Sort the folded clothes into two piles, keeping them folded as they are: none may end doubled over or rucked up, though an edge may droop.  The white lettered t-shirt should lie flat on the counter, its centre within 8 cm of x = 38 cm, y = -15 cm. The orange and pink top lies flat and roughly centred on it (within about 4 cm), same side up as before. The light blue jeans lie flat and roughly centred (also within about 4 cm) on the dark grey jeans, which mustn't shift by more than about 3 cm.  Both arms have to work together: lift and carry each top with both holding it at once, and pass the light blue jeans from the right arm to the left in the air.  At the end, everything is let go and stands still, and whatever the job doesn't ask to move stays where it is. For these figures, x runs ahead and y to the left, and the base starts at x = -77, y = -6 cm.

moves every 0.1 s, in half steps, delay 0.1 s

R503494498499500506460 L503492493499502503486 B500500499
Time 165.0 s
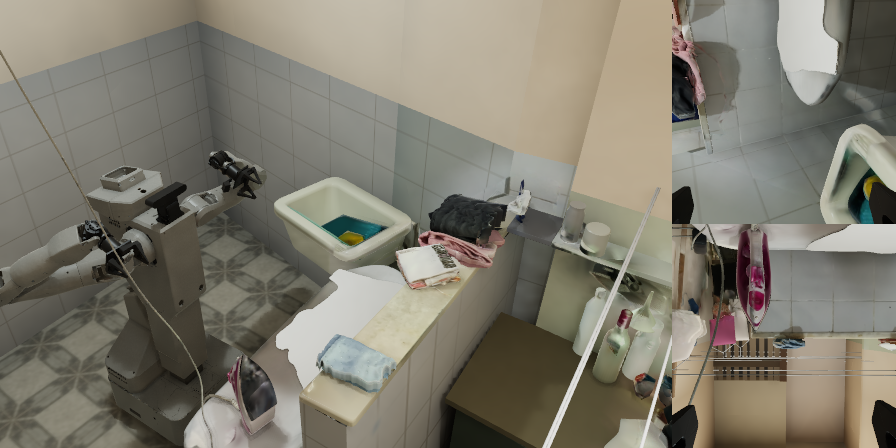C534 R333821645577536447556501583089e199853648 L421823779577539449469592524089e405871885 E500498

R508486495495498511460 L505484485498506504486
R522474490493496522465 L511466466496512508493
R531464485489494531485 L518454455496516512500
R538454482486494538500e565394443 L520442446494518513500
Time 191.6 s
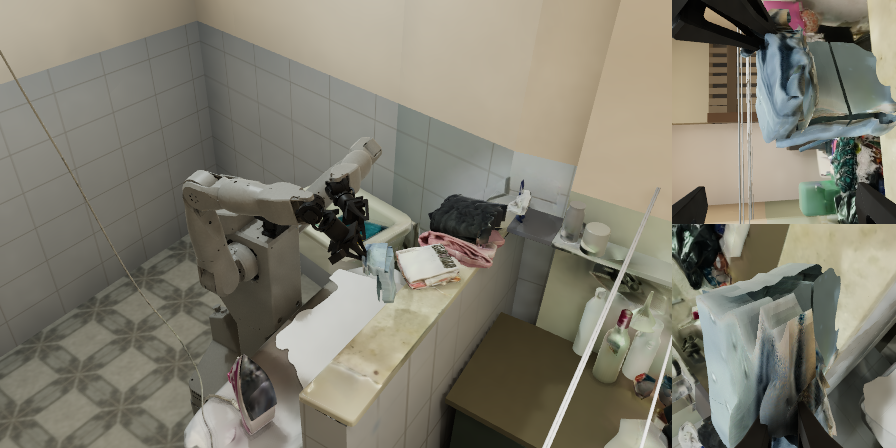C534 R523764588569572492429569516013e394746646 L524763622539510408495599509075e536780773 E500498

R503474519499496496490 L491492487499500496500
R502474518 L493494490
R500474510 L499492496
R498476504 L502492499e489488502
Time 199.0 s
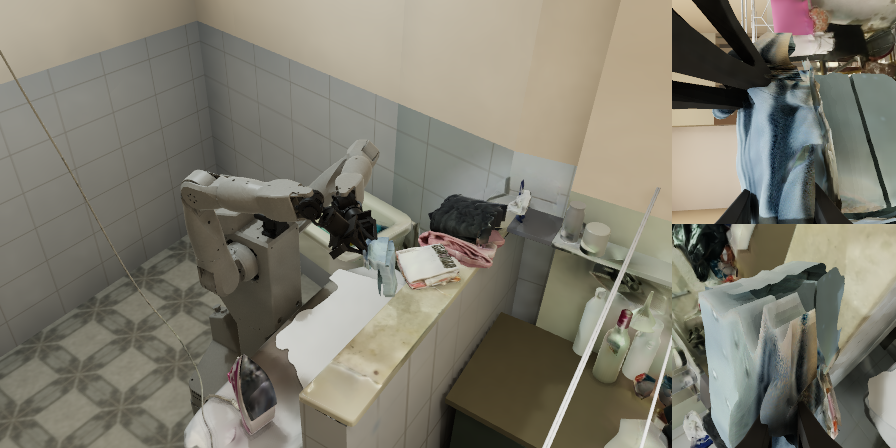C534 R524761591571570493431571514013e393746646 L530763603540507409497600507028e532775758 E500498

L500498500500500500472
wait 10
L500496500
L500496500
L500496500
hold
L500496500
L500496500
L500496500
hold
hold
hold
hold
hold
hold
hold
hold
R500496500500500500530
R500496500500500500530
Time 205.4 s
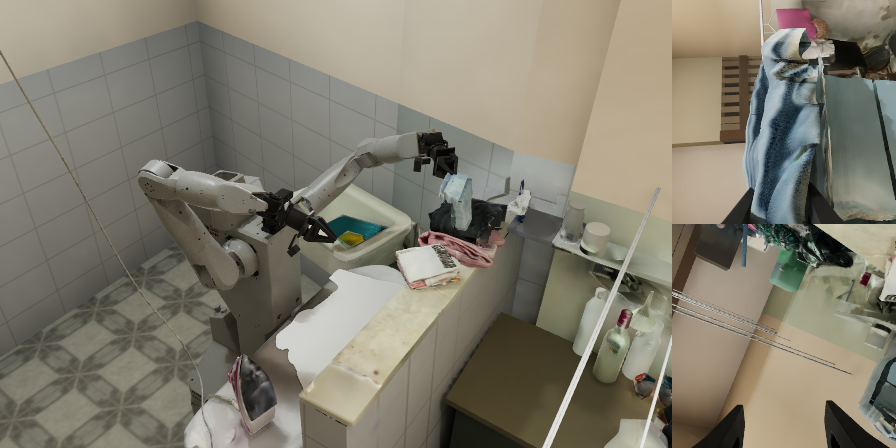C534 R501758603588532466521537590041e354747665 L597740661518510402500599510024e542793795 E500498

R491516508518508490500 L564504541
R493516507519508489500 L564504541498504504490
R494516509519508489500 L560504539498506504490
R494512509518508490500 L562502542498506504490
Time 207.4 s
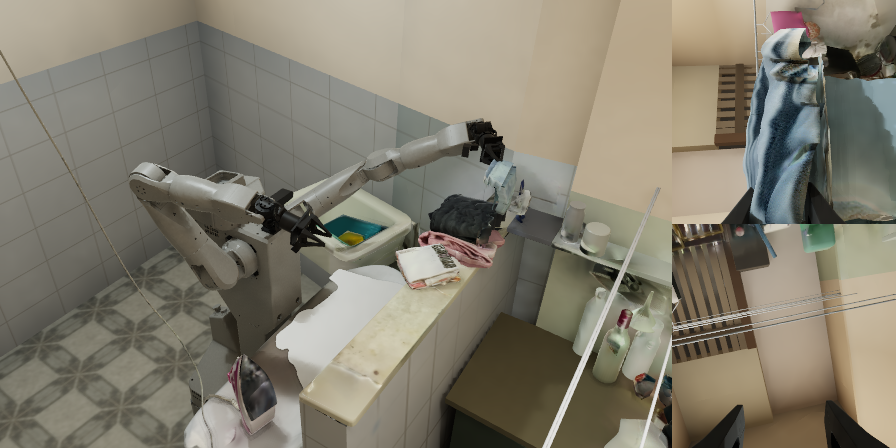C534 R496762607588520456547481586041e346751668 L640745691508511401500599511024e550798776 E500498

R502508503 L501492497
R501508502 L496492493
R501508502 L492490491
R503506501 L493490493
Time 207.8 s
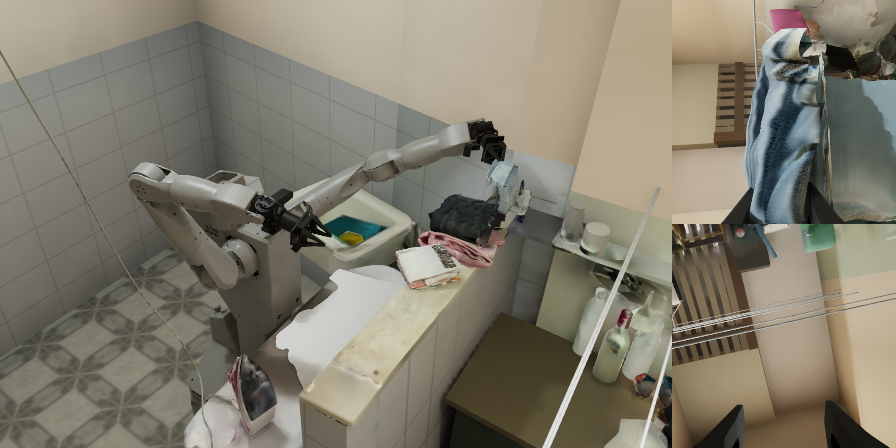C534 R496763607588521456547480586041e346751668 L641745692508511401500599511024e550798775 E500498

L494490494
L493490493
L493492493
L497494495
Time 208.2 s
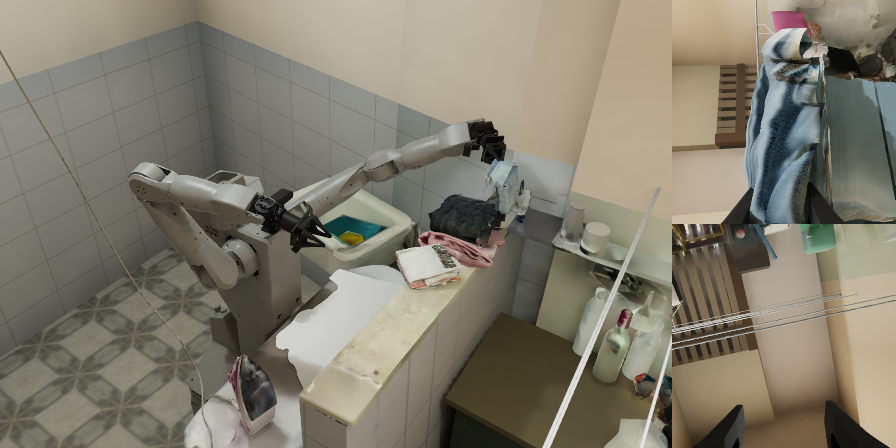C534 R496763607588521456547481586041e346751668 L641745692508510401499599510024e550798775 E500498

L499494498
L499496498
L501496502
L501496502
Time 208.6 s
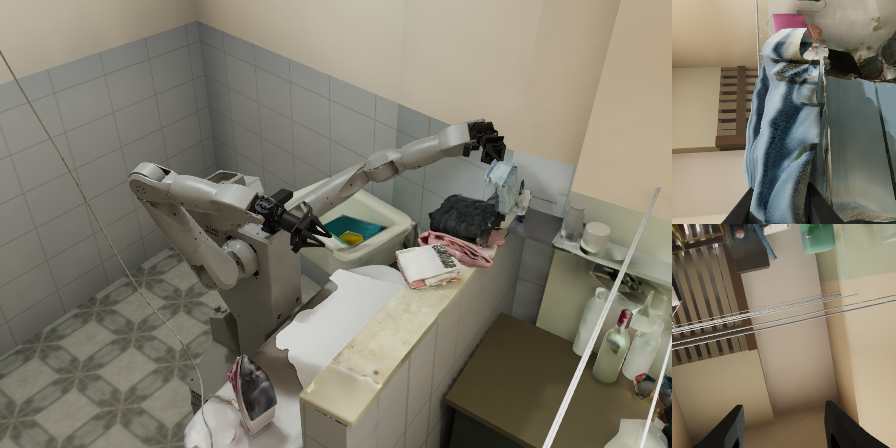C534 R496763608588521457547481586041e346751668 L640744691507510401499599510024e550798774 E500498

hold
L501496502
R500496500 L501496502
R500496500
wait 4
R500496500
hold
hold
R500496500
hold
R501496502505500497484 L495502503500502500490
R501496502511502495484 L492506506
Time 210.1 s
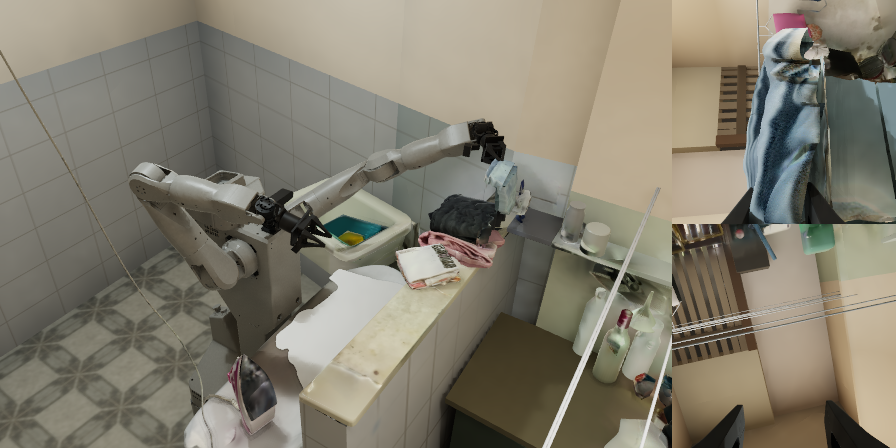C534 R496763608588521457547481586038e346751668 L640744691507510401499599510024e550798775 E500498

R501498502522504490491 L481516515
R502500503528506488500 L479526526
R506500506534506489500 L473532538502500499490
R510502508537504490500 L473528542
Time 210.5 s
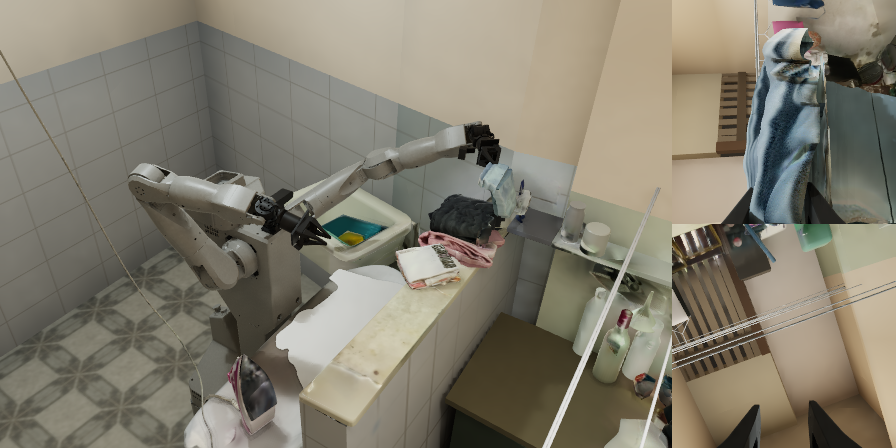C534 R497764608588522458547464580025e345751666 L636748692505510401500600510024e549800784 E500498

R514504510539502493500 L468524546498500497490
R514502510538502496500 L464522544
R516502513538502496500 L466526542498498497490
R516504513538502496500 L466528540497498495490
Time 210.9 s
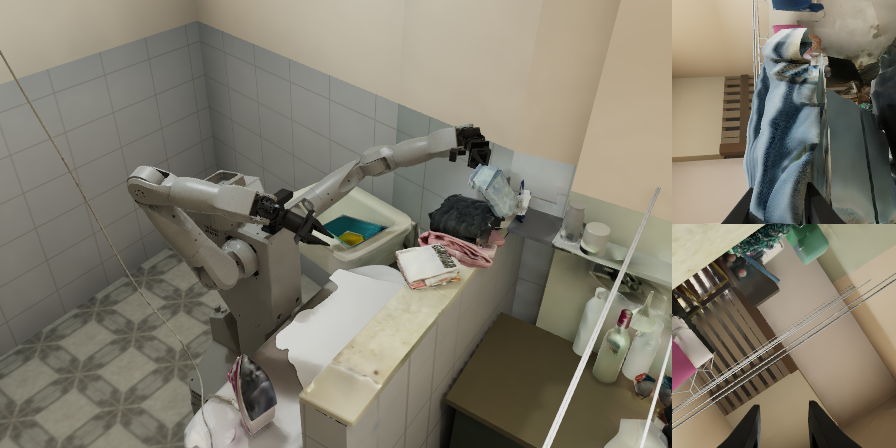C534 R499766610588528462547442566025e346751662 L629753698505508400502600508024e546805799 E500498

R518504512538502496500e510496464 L470532537497500495490
R517504510539504497500 L473536535497500495490
R518504512539504497500 L474540532496498493490
R518502512538504499500 L474542532497498492490
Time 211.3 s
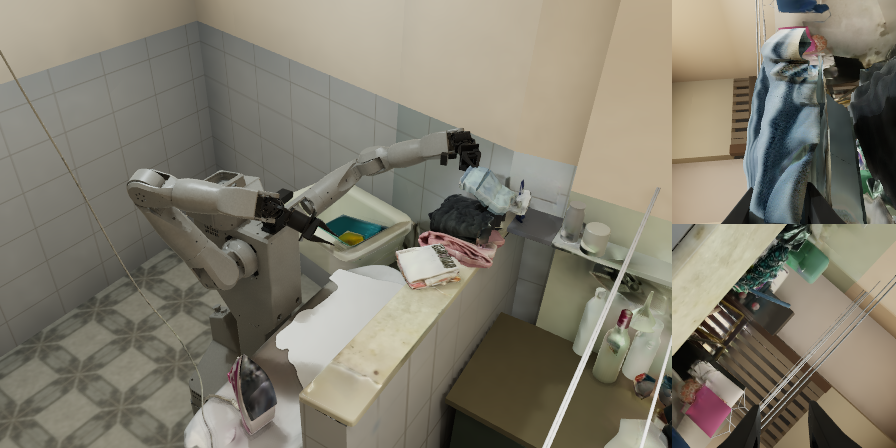C534 R502767613588535469546427550025e348751657 L623757703505505400506600505024e543811810 E500498

R518502512538504499500 L477544530497500492490
R517502510538506499500 L479546526497500492490
R517504510539508500500 L483550521497500492490
R518504512539506500500 L485556517497498492490
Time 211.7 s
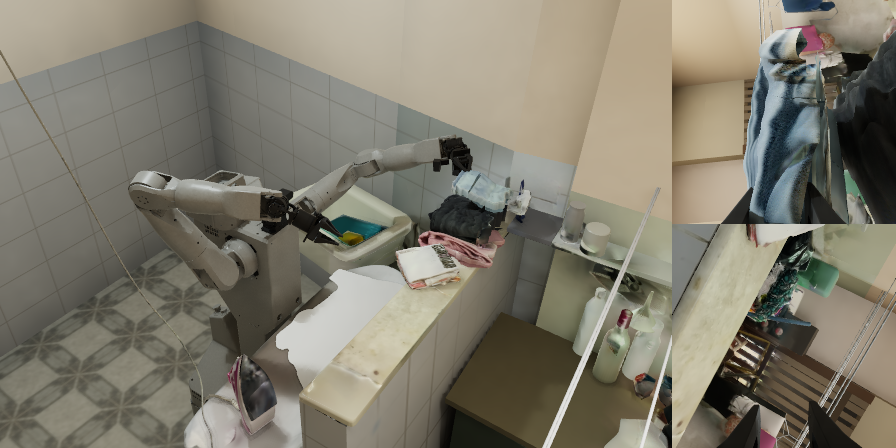C534 R506769616588542476547415523025e351750652 L618765709505500400512599501024e540819820 E500498

R518502512537506501500 L488558515497498492490
R517504510537508501500 L488560515497500492490
R518504512538508503500 L491554511498500494490e481524530
R516504513536508503500 L493552507499500496490e484516526
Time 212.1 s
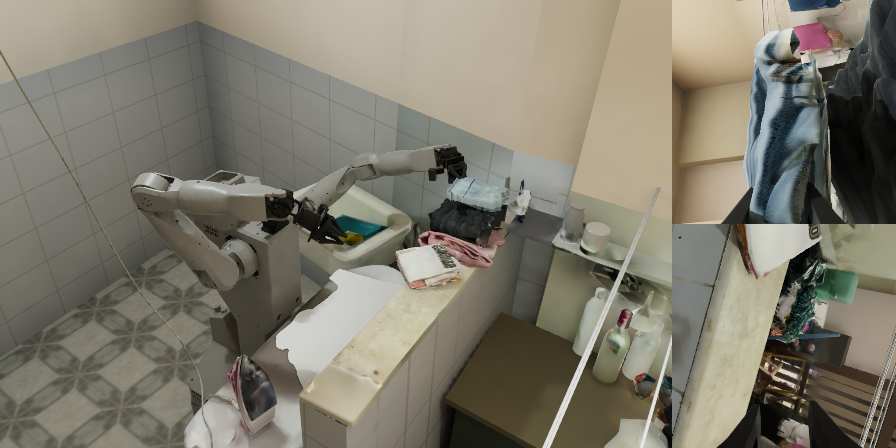C534 R509771619586548484548412498025e355749648 L615774711505495400518598497024e537827826 E500498

R511500505523506501500 L493528504
R509500506518504502500 L492518506499500496490
R508500509521504503500 L495518503
R510500510521504503500 L496530501
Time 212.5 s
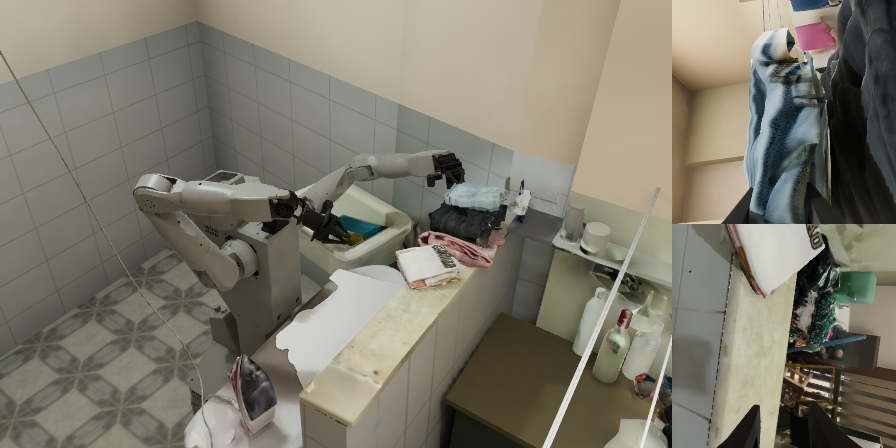C534 R511772620585551488549414483025e357749645 L614779712505494400520598495024e535829829 E500498

R505500504514502503500 L500528500
R506498506512502504500 L500526500
R507498507514502503500 L502528499503500498490
R510498508516502502500 L502530499
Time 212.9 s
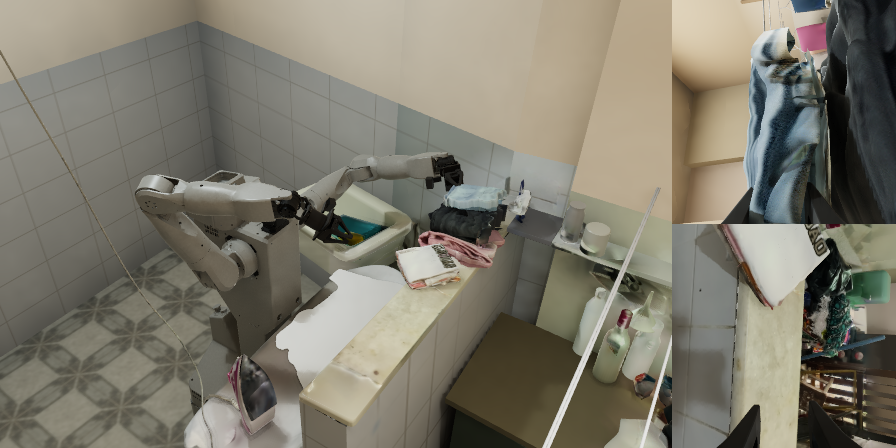C534 R513773622584554492550418472025e359749643 L614782713505493400521598494024e535831830 E500498

R506500506511500502500 L502528499
R505498504509500503500 L502528499
R504498507508500502500 L503530498
R503496505 L503528498
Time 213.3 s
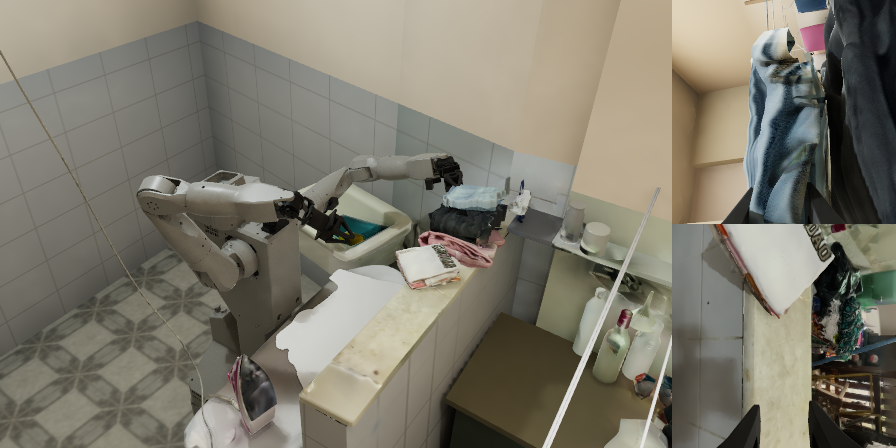C534 R514773623583556496551421465025e361748641 L613782713504491400522597492024e534832830 E500498

R501496502 L503526498506498501490
R498494501 L503524498506498501490
R498496501 L503524498507498500490e495492503
R498494501 L503524498507500500490e495490503
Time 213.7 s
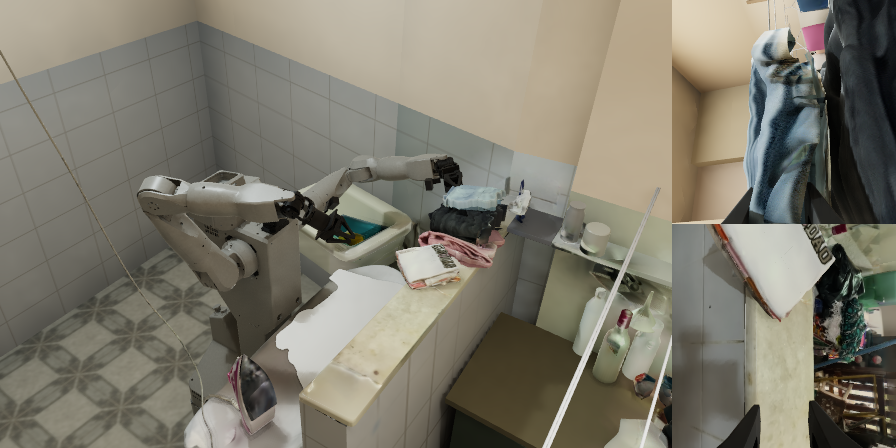C534 R515774623583556497551422463025e362748641 L613783713505490401522597491024e534832831 E500498

R500494500 L503522498509498499490
R500496500 L502516496507498500490
R498496501 L505518497
L504516495
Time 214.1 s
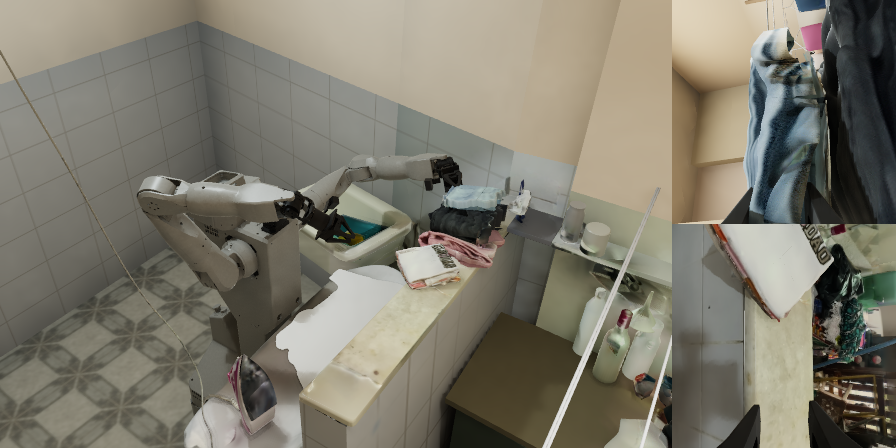C534 R515773623583555497551422463025e362748641 L613783713505491401523597492024e534831831 E500498

L502514496
L503514498
L503512498
L502510496506500501514
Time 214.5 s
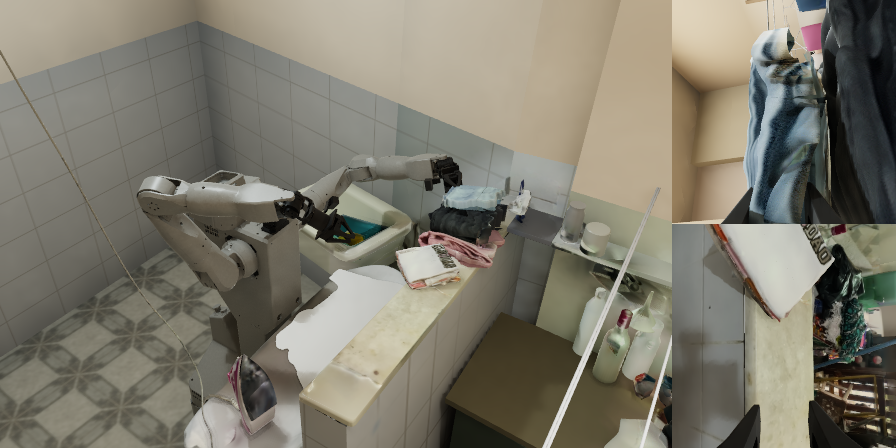C534 R515773623583556497551422463025e362748641 L613783713505491401523597492024e534831831 E500498

L503508498503500501514
L502504503503500501513
L498486508
L497484528
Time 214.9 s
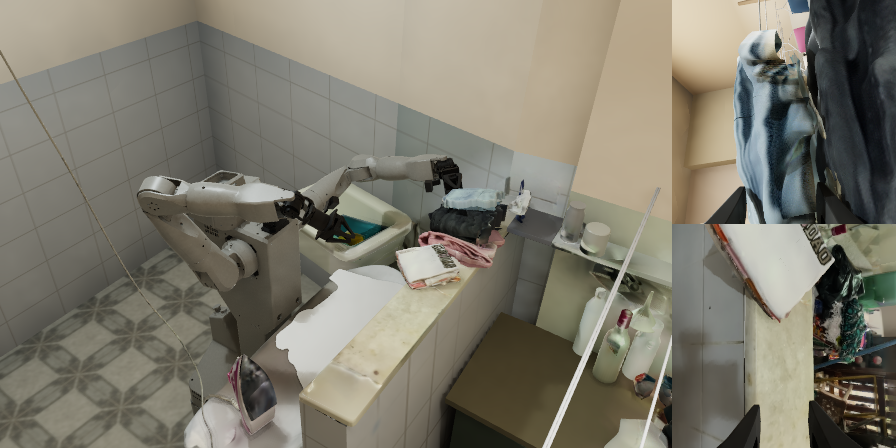C534 R515773623583556497551422463025e362748641 L613785713505493400522597495035e533831831 E500498

L495482542
L493478551
L498476547493498500500
L496472534493500500500
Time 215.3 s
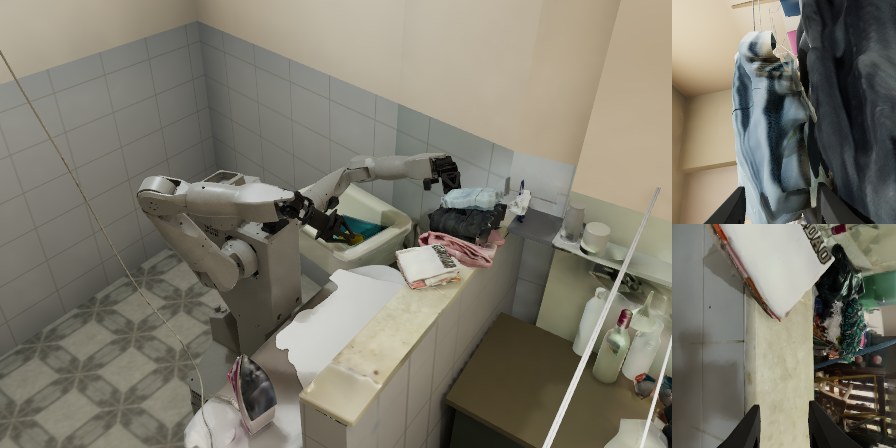C534 R514773623583556497551422463025e362748641 L612787718505496400522598497036e532834833 E500498

L495468528492500498500
L492466524492500498500
L495466528492500498500
L494466526492500498500
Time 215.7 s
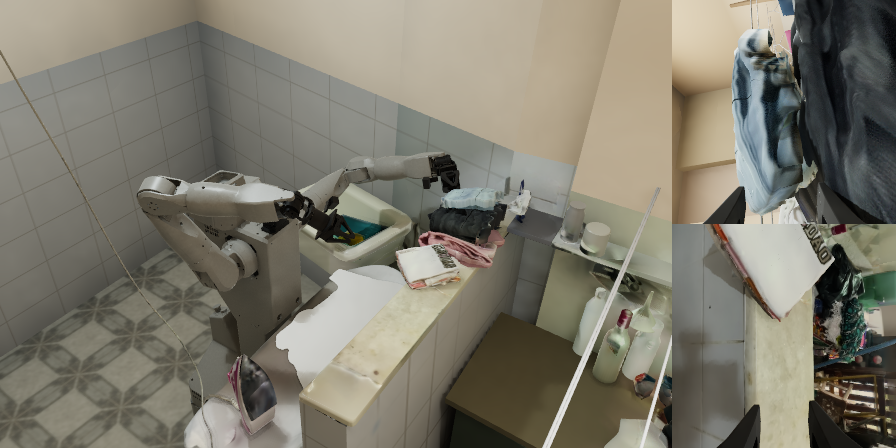C534 R514773623583556497551422463025e362748641 L612788721505497400521598498036e531836835 E500498

L494464526492500498500
L494464526492500498500
L495464521490500500500
L495460513490500500500
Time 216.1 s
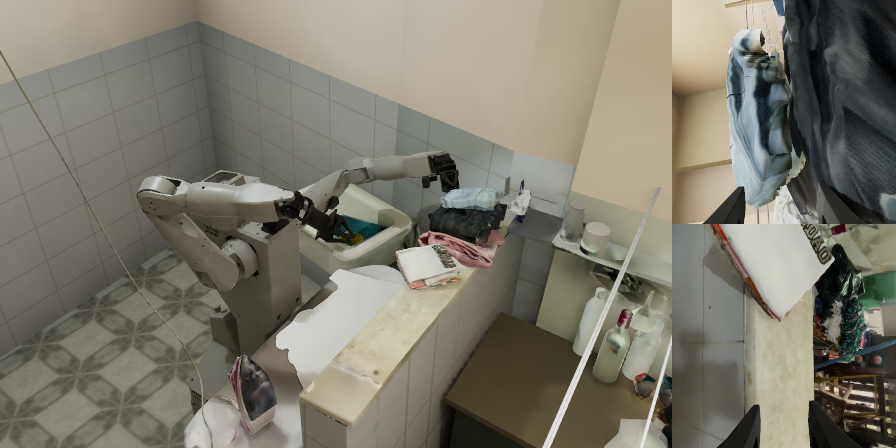C534 R514773623583556497551422463025e362748641 L612789724505499400521598500036e530837836 E500498

L494460509490502500500
L494460509489502498500
L494460509489500498500
L496462508489500498500
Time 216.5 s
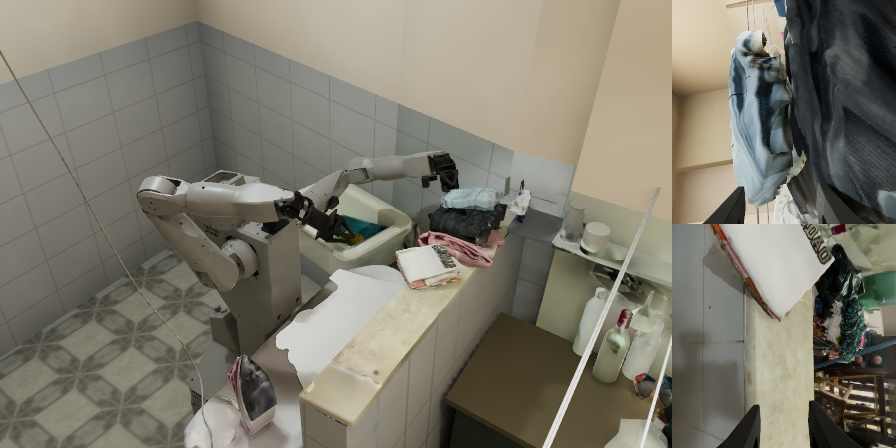C534 R514773623583556497551422463025e362748641 L612788725505498400521598499036e530838836 E500498

L496470505493500497500
L498482504
L499490503
L499492503
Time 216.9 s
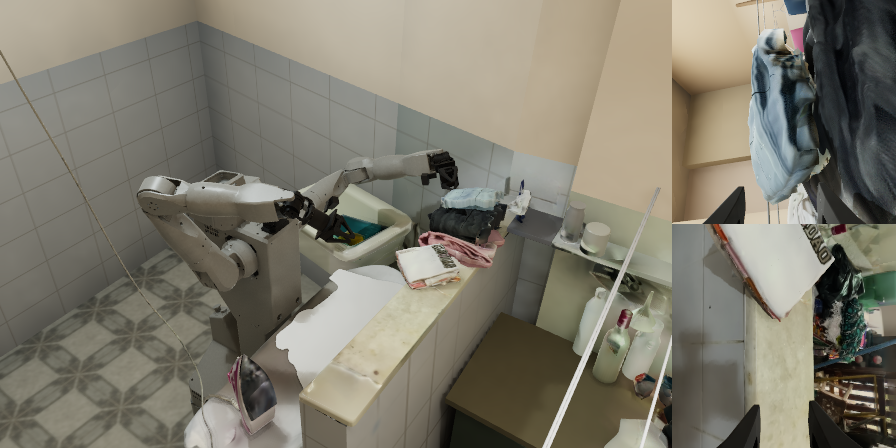C534 R514773623583556497551422463025e362748641 L611785725505495400522597496036e530837836 E500498

L500492500
L500494500
hold
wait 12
R506500498499498503500 L490494492501498504489
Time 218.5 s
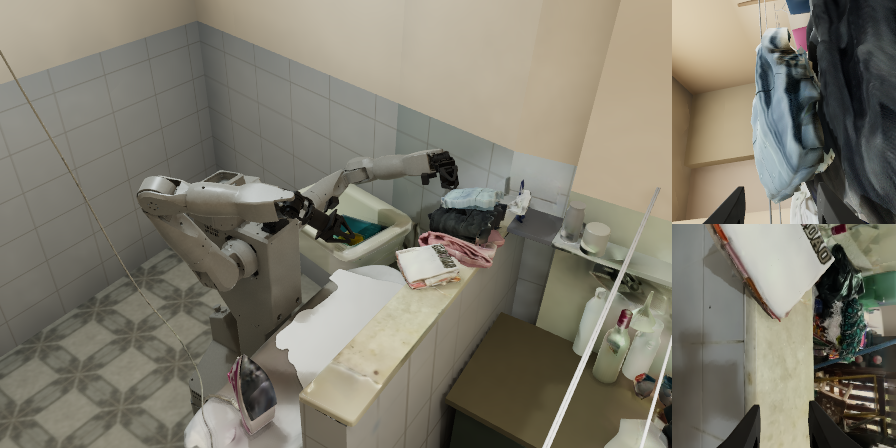C534 R514773623583556497551422463025e362748641 L611785725505494400522597495037e530837836 E500498

R511500498501494504500 L480490485501494509489
R519504497501490504500 L455480470503490515494
R524508496499486506500 L443476462502488518500
R521508495499488506500 L445476465501492516500
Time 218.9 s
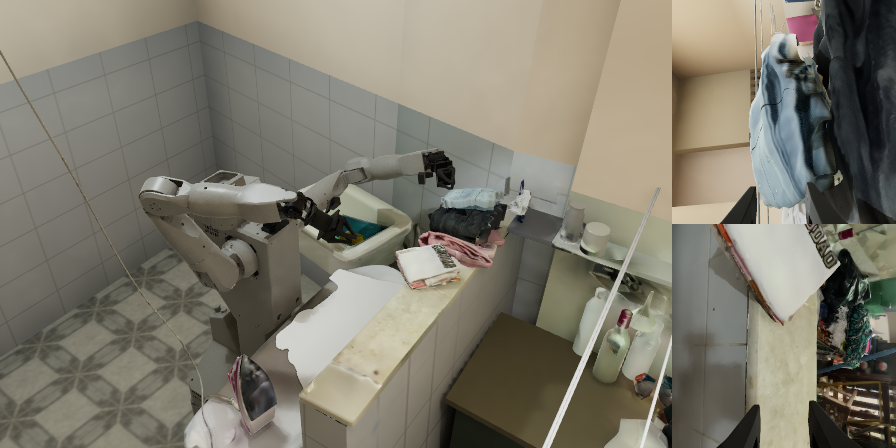C534 R516774623581558501555424465025e364748639 L607783721512496401514599498025e529838837 E500498

R523508494501488504500 L446478464501490516500
R523506494500486507500 L447480461503486519500
R524508493500486507500 L439478459503488519500
R528510491500488507500 L438474458503488519500
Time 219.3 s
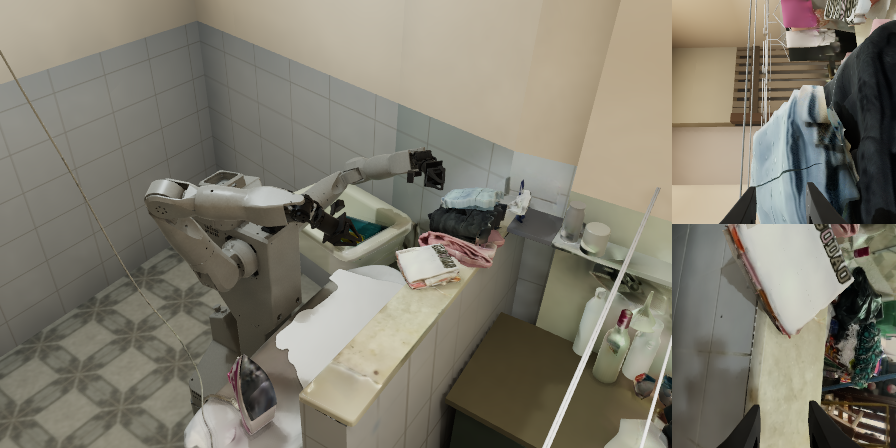C534 R520776623579561507560426470025e369748635 L599780715520499402502600500025e528839838 E500498

R527510494500486507500 L441478456503488519500
R525508495501486504500 L440480454505488518500
R526510492501486504500 L437478453505488518500
R524510493500486507500 L437476453505488518500
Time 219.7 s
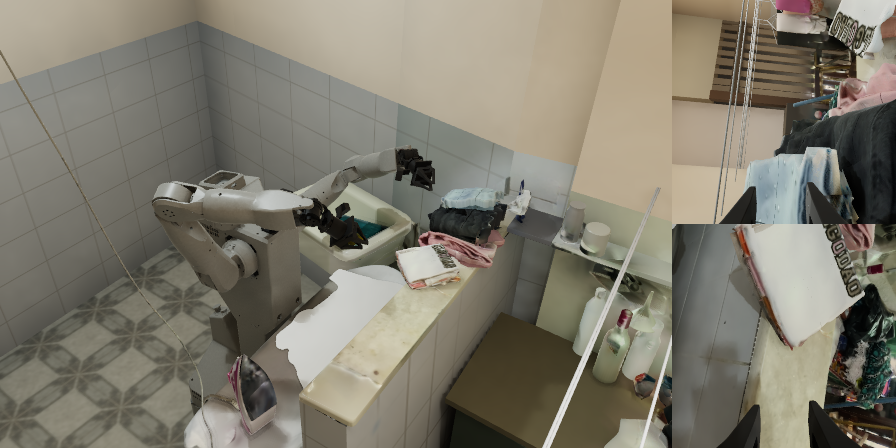C534 R524778622575564514566429476025e376748631 L588776707529504404488599500025e528836837 E500498

R526508492500486507500 L437476453505490518500
R527508494499486506500 L439482449505488518500
R527510494499486506500 L440486447506486520500
R524510493500488507500 L444488449505488518500
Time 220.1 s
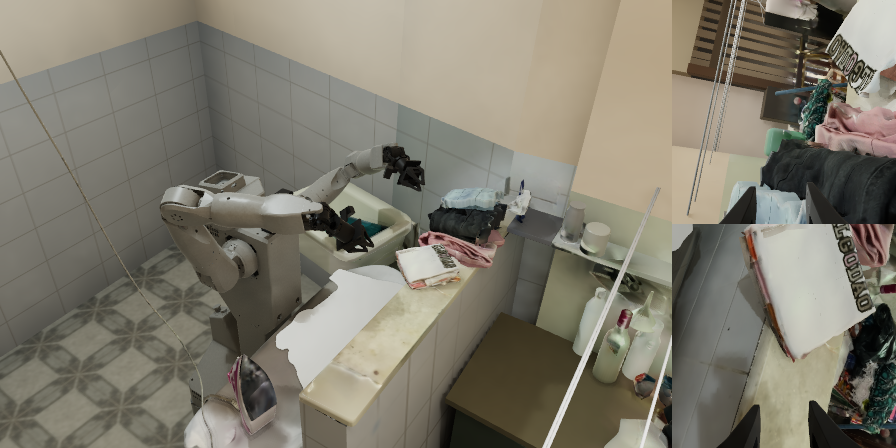C534 R529780621570568522571432482025e383749626 L578772699537511408473596501025e530828835 E500498

R523510494500488507500 L452496443505490518500
R524508496499486506500 L457506437506488520500
R522508497499488506500 L464514440508488519500
R523508494499488506500 L461516435507488517500
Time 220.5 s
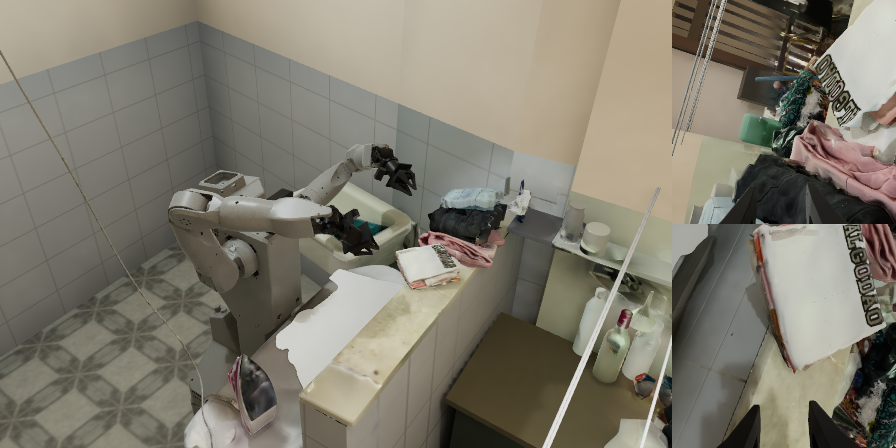C534 R533782620564571529576435489025e391750622 L568771688544520413458591499025e531816828 E500498

R524508496499488506500 L464520433506488520500
R524506496501490504500 L467524438506488520500
R521510495501490504500 L465526434508488519500
R522510497499488506500 L464524433507488522500
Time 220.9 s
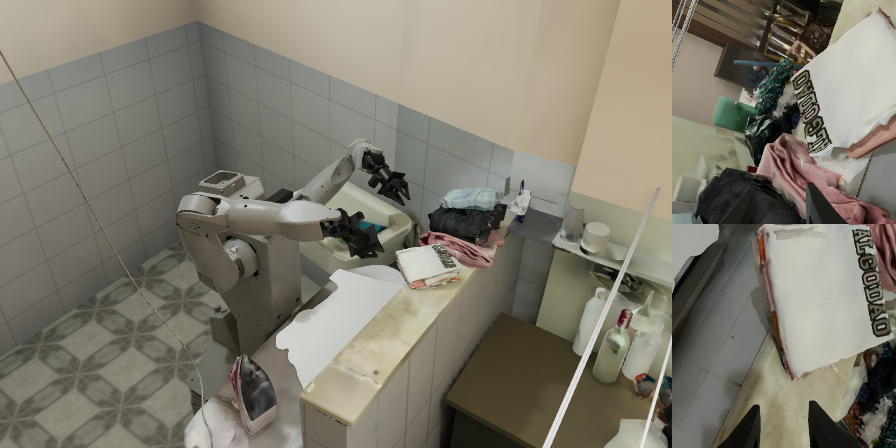C534 R537784619560573533578438495025e397752619 L561774677549528418446584496025e534804820 E500498

R522508497499488506500 L468524435508490519500
R523508499501488504500 L468524432508488519500
R522508497501488504500 L471524433507486522500e487420439
R521508495501488504500 L471524435507488522500e467406448
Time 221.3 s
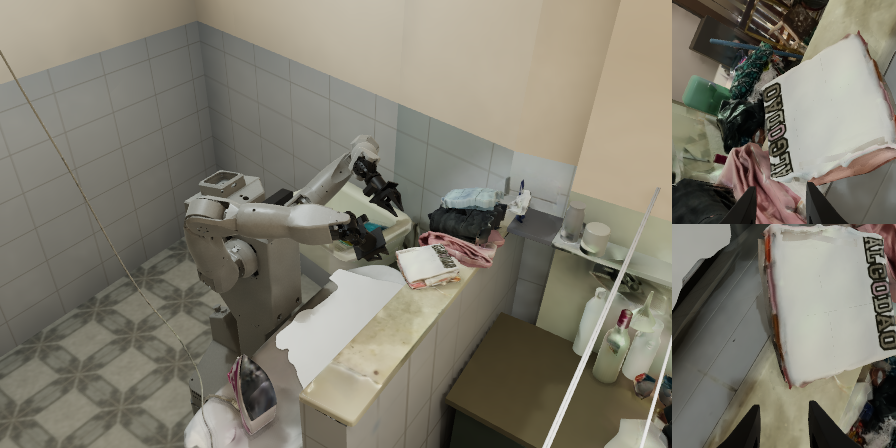C534 R540786618554575538581441502025e404753617 L555778665551538423435575494025e535794809 E500498

R524508496499488506500 L465518437506486520500e452392443
R523508499500488507500 L455500434504486517500
R523508499501490504500 L456500435505488514500
R521508498501490504500 L470512445507490514500e460424440
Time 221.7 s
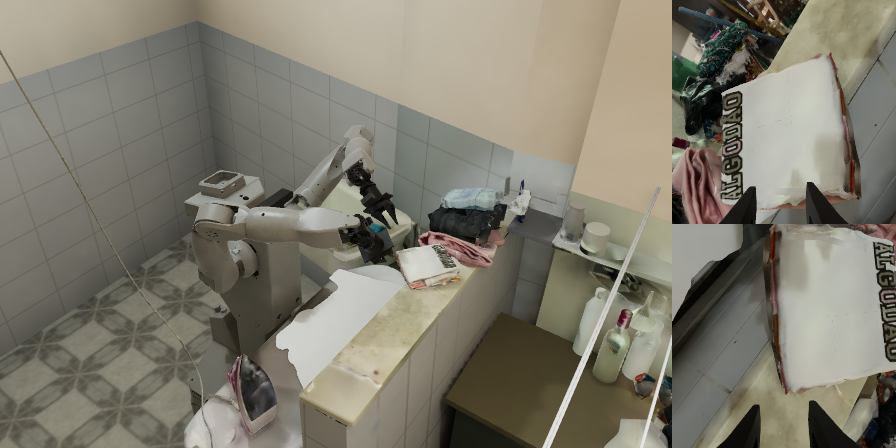C534 R544787617548577542583444509025e411756614 L549782653552548429425565488025e529778798 E500498

R515506497501492504500 L481518457507492514500e454432454
R516502499499494503500 L484506465504492509500
R513502501499494503500 L480490470501494504500
R511500502 L486500476502496506500e454452475
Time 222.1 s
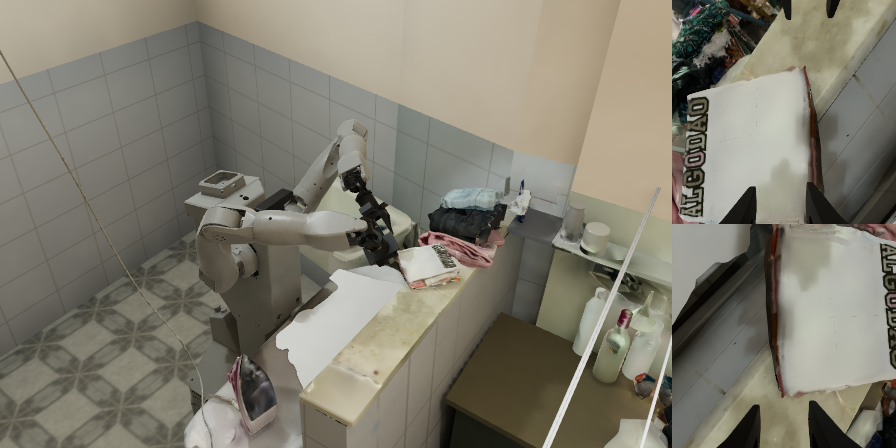C534 R546788617544578544584446512025e416758613 L546786646551555434420558486025e523768789 E500498

R508502502500496500500 L492504481502496506500e446448481
R506500501 L493498486
R506500501500496500500 L483488482498498501500
R506498501 L493496486501496504500e452460482
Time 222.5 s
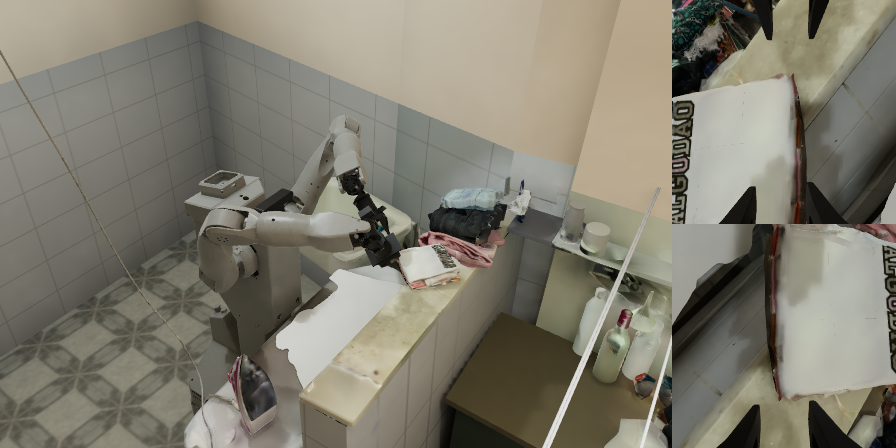C534 R547789617542579545584447514025e419759612 L543787642551558436418555484025e515760785 E500498

R507500500499496503500 L497502488502496506500e442454482
R506500501 L495498489
R507498503 L482486488
R502498503 L496492498e485488496
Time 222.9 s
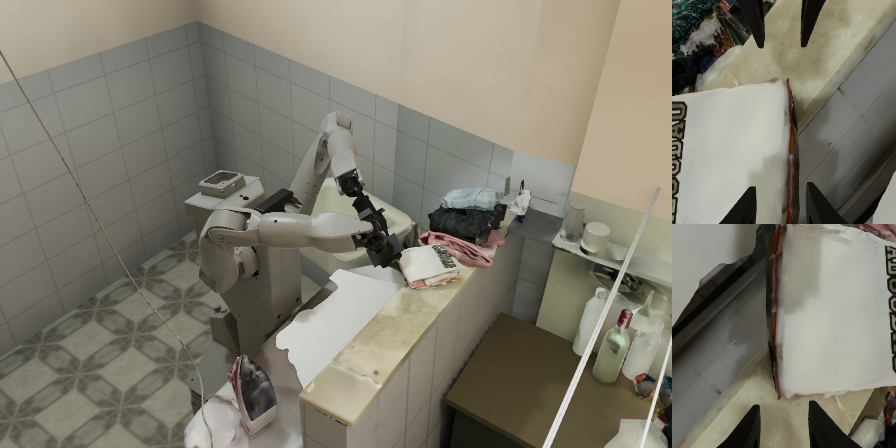C534 R548790616540579546584448516025e420760612 L542788639551559438417553483025e508755782 E500498

R502496503 L504496502e488490501
R502496503 L506500501
R502496503
R502496503 L499496498
